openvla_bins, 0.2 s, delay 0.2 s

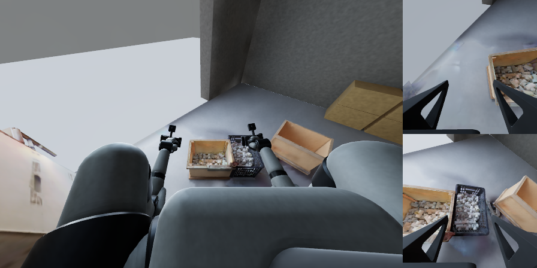R 346 32 809, 13 -10 99, 98 -16 -15, 89. L -210 42 814, -11 -10 99, 98 16 13, 89. Base. Camera 1125, 0 -69 -72

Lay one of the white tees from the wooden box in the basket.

128 128 128 128 128 128 252 128 128 128 128 128 128 253 136 131 128
